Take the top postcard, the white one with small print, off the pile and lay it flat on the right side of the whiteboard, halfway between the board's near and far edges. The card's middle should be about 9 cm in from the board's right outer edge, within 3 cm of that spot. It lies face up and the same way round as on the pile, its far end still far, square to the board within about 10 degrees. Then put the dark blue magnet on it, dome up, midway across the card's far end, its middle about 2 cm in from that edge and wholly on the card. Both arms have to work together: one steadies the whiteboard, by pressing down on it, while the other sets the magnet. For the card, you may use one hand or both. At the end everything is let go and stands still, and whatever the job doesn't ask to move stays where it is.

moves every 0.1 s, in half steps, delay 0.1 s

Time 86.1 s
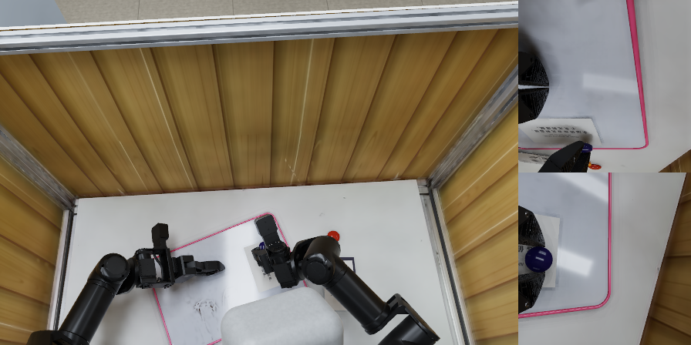C564 R499822343480587545592500540028e576762268 L470826328573566518564425515000e396745254

R492506497 L501510494
R490506497500498500490 L501512494
R486504496 L501512494
R488504496 L501510494
R492502497e507494509 L501510494
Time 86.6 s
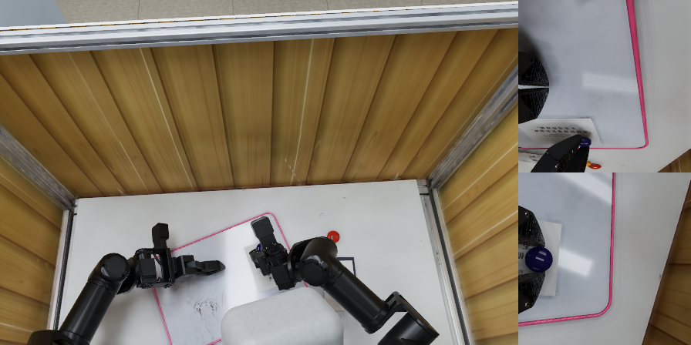C564 R498824342480587545591500541028e576762269 L470826328573566518564425515000e397745255

Re509494509 L501510494
L501510494
L501512494
L501512494
L499510494
L499510494
L499512494
L499512494
L499510494
L499510494
L499512494
L499512494
R500504500 L499510494
R502508502 L499510494
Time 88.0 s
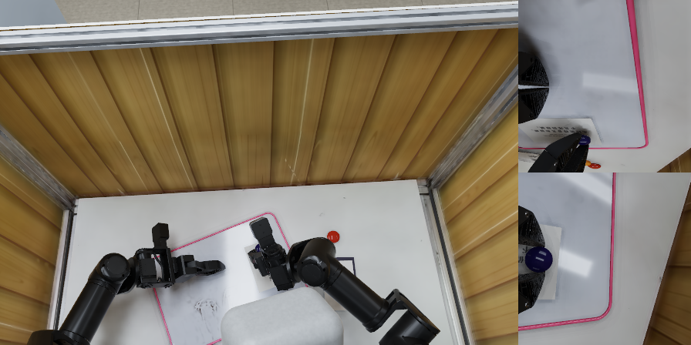C564 R497824342479587545591500541028e577761270 L471826329573565518564424515000e397745255

R504512501 L499512494
R506510501 L499512494
R504510501 L499510494
R502512500e511494508 L499510494
R502508498500498500519e511494508 L499512494
